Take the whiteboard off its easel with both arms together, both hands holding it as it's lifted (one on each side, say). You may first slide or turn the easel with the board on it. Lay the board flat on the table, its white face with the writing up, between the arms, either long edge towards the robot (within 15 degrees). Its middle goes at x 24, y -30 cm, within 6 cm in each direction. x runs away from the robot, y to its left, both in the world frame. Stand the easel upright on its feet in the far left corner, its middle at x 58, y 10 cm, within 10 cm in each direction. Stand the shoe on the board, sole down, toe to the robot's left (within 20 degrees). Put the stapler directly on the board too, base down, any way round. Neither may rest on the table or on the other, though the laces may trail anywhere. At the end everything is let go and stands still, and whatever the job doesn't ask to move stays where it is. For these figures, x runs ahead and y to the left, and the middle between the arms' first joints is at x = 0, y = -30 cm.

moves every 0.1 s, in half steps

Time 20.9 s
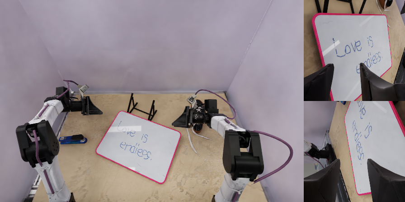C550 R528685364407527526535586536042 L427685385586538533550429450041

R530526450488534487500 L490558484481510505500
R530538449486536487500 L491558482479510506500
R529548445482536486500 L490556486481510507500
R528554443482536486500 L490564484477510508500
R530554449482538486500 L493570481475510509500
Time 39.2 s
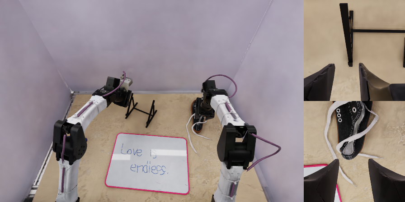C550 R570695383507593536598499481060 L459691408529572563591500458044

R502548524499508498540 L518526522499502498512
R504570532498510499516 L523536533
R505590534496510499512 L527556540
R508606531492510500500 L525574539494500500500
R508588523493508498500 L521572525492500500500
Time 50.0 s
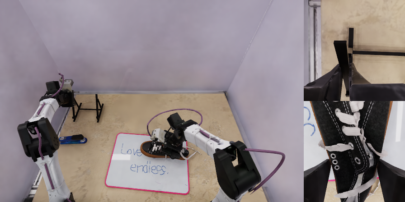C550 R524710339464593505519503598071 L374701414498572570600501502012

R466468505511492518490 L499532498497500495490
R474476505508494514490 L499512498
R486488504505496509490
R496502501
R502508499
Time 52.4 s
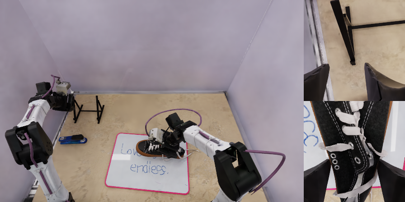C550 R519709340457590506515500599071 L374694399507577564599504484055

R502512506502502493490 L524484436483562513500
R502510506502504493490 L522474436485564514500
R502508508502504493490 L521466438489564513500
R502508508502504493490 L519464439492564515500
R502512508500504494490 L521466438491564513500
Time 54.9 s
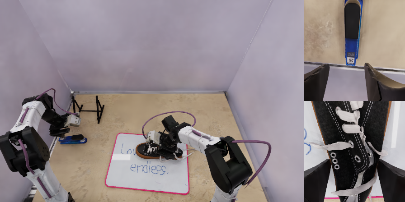C550 R518716341462592505514501599071 L381697361526596505509503400055

R501500510503504495490 L514492474490510501500
R503500510503504495490 L514492475490508501500
R503500510 L514492475489506499500
R504500507 L513492478489506499500
R503500505 L511494480491506498500
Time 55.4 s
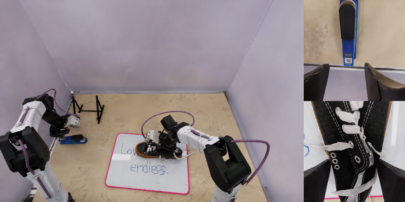C550 R517716342463593506516500599071 L382697359526597502507501400055

R505500503 L508494485494504500500
R503500503 L504494493
L501494498
L498496501
L497498503
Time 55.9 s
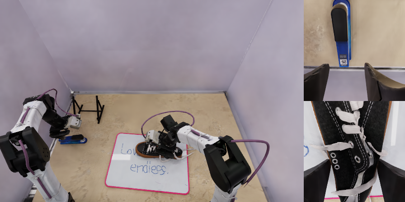C550 R517716342464593506516500599071 L383697357526597499505498400055

L497498505
L497498505
L497498505
L497498505
L497498505
L497498505
L497498505
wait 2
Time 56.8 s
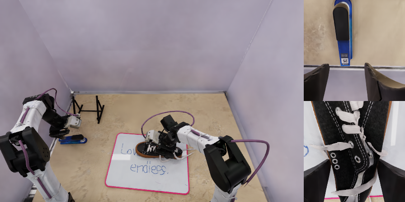C550 R517716342464593506516500599071 L383696358526597500505498400055

hold
hold
R502498499501500502520 L495516503
R502496499500500500520 L489530505
R510480497500500500519 L481550507
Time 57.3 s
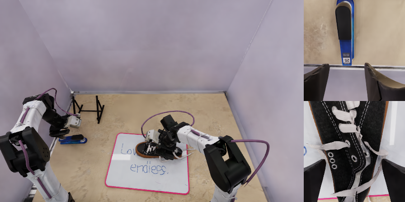C550 R517716343464593507516498599088 L382696359525597502505500400055

R514464492 L479570506498502499500
R525438487 L482588501493502498500
R537414482 L485598498491502496500
R535418478 L493584496491502496500
R543412474 L498574494493502498500
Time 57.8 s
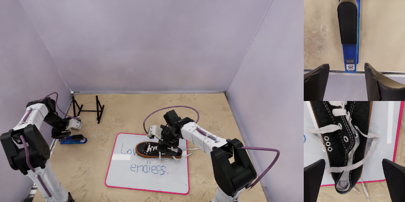C550 R521707345464593510517496598089 L380705361525597502504501400055

R549418468494496502500 L502568491493502498500
R554424463490496501500 L506568490493500498500
R565424464490496503500 L507566488493500498500
R571428462490496503500 L510564489491500498500
R572434460489494505500 L509562487491500496500
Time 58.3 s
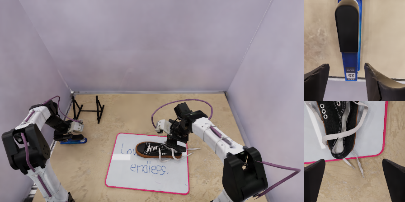C550 R532695346466593512519495598089 L380711361525597504504503400055

R555448458489494505500 L507554488491500496500
R545456459489492507500 L508550485489500497500
R534464458489492507500 L510546483489500497500
R533466462490492509500 L510542483489500497500
R532466464492494508500 L511542480488500495500
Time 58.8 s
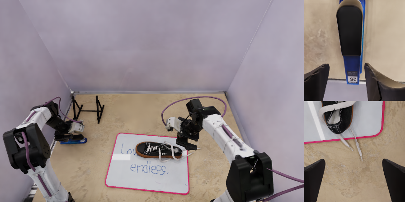C550 R543690345468594510518496598089 L379712362524597505504504400055

R522468467494494510500 L511542480488500495500
R513472465494494510500 L511542480488500495500
R510474466494496510500 L511542480488500495500
R508474469494496510500 L512538482489500497500
R508474469494496510500 L508522490493500498500
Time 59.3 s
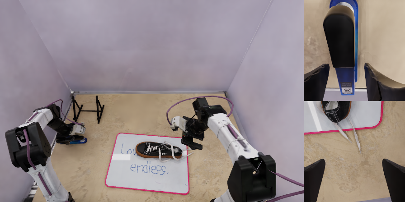C550 R548688345468594509517496598089 L380718359526597500504499400055

R506472469495496512500 L503506497
R502474470495496512500
R496476470495498512500
R490478470494498510500
R488480470494498510500
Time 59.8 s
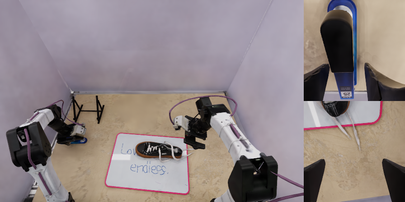C550 R550687345468594509517496599089 L381718359526597499503498400055

R488480470494498510500
R488482470494498510500
R489484474494498510500
R493490481496498507500
R495496489
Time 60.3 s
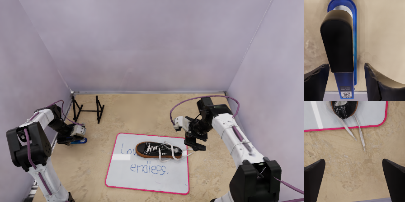C550 R549684341464593507515498599089 L381718359526597499503498400055

R499502496
hold
R503504503
R503504503
R501502504
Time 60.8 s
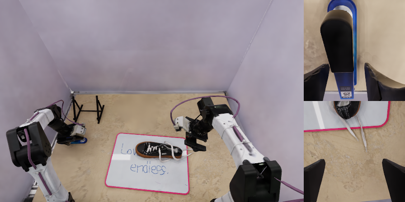C550 R549684340463593506515500599089 L381718359526597499503498400055

R501502504
R501504504
R501502504
R501502504
hold
L500498500500500500460
L500498500500500500460
L500498500500500500460
L500498500500500500476
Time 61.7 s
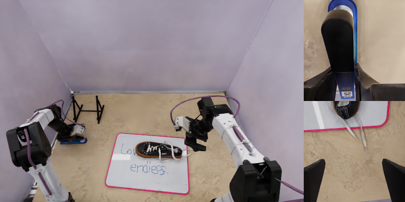C550 R549684341463593506515499599089 L381718359526597499503498400025

L502498499500500500476
L502498499500500500476
hold
hold
L502488499
L502480499
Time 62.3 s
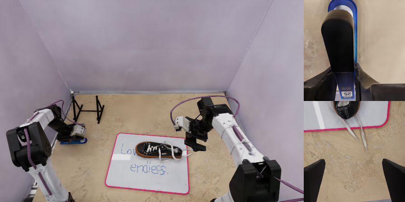C550 R549685341463593506515500599089 L381718359526597499504498400025

L518460491500504500490
L531440485500508500490
L554434477502514501490
L574436468502520499490
L580450460499522498490
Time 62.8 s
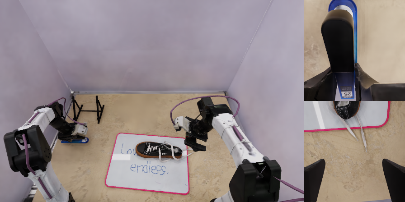C550 R549685341463593506515500599089 L388709356525597499497499400025

L583468455498526499490
L583482455498526499490
L585490454499530498490
L564492468499524498490
L563492471502524499490
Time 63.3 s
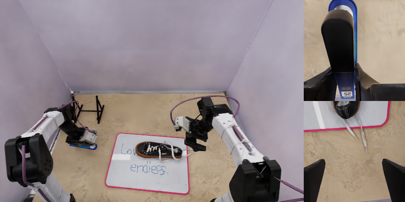C550 R549685341463593506515500599089 L404705347525597493482497402025

L565494472504526499490
L579498462502530499490
L569496473503526497490
L567496478505526497490
L566500476503524497490
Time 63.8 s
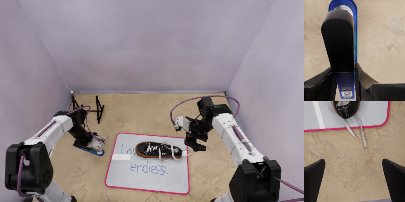C550 R549685341463593506515500599089 L416704341523597489467497406025

L578502467503528497490
L570500475503524497490
L570500475503522497490
L570502475503520497490
L580506468501524498490
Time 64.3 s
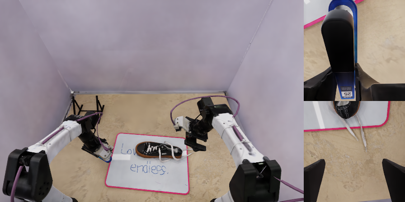C550 R549685341463593506515500599089 L429704334521597486451498413025

L569506473501520498490
L567504474501520498490
L567506474501518498490
L580508468501522496490
L569508473501520496490
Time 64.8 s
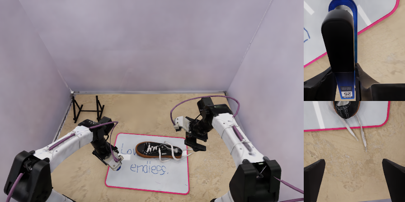C550 R549685341463593506515500599089 L443704327518597482437497422025

L569512473501516496490
L571514472501514496490
L582518467501516496490
L571516472501514496490
L560526478499508496490
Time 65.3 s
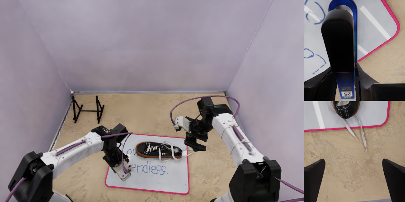C550 R549685341463593506515500599089 L456705321516597482427499431025

L549534483499504496490
L547540483
L545540484498504499490
L537532492
L529532499
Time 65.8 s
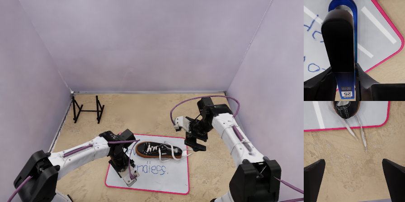C550 R549685341463593506515500599089 L462709317516597482426499433026

L523532500
L518536499
L518536497
L518536497
L518534497
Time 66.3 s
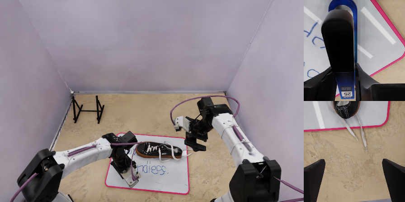C550 R549685341463593506515500599089 L463712317515597481426499432026

L516530498
L514526498
L513520501
L512518499
L512518499
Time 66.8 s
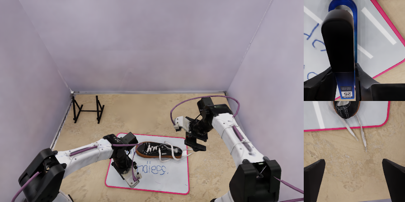C550 R549685341463593506515500599089 L464714317516597482427499432026

L510518497
L510516497
L508508498
L506502498
L504500499
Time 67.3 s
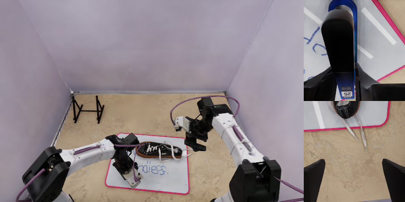C550 R549685341463593506515500599089 L465716317515597481426499433026

hold
hold
hold
hold
hold
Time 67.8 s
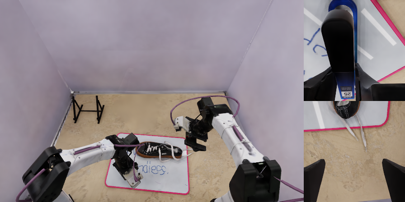C550 R549685341463593506515500599089 L465716317516597481426499433026

L500498500499502498536
L500496500499502498536
L497480505500502500533
L492464510
L486434516
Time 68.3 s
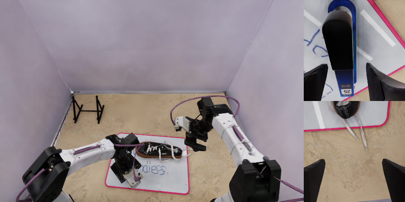C550 R549685341463593506515500599089 L465715316516596479426498433060

L483408523
L466384528
L449374526
L417380524
L394390522
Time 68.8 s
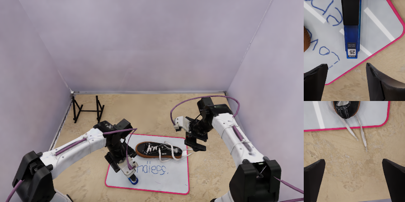C550 R549685341463593506515500599089 L460696324519597483428502431060

L396418515495506505500
L415442506495508505500
L437462498497510505500
L454470498499510502500
L461470502501508502500
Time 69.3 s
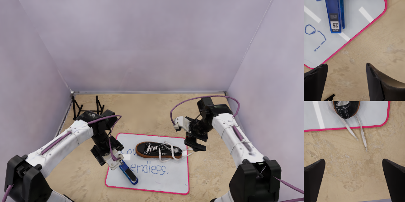C550 R549685341463593506515500599089 L447689326518596479428498431060

L465468507504506501500
L469470506504506501500
L470472504504506501500
L471472506505506503500
L471472506505504503500
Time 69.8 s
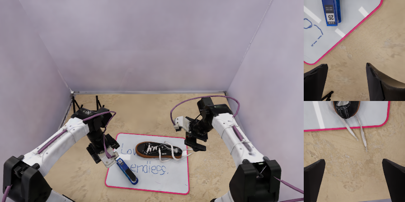C550 R549685341463593506515500599089 L443687327518596478427498432060

L476474504505504503500
L480478503505504503500
L484482500505504503500
L486482502505504503500
L486482502505502503500
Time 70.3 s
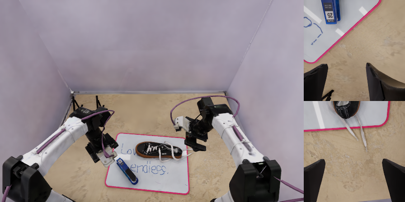C550 R549685341463593506515500599089 L442686327518596478426499432060

L484482502505502503500
L486484502
L488488501
L492496500
L494500502
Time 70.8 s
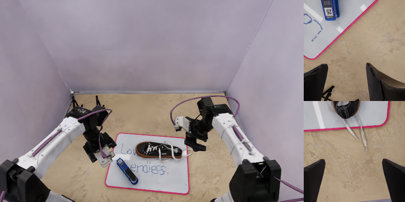C550 R549685341463593506515500599089 L441684327518596480426500433060

L496502501
L499502502
hold
hold
hold
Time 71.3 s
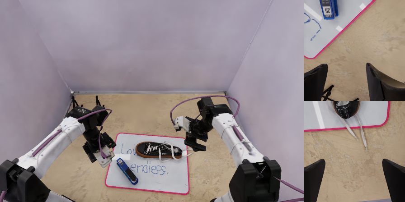C550 R549685341463593506515500599089 L440684327517597480425499433060

hold
hold
hold
hold
hold
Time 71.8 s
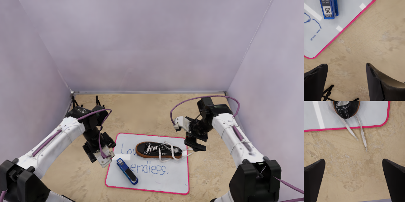C550 R549685341463593506515500599089 L440683327517597480426499433060

hold
hold
hold
hold
hold
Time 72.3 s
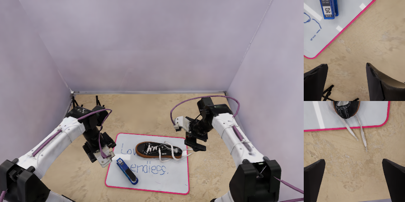C550 R549685341463593506515500599089 L440684327517597480426499433060

done
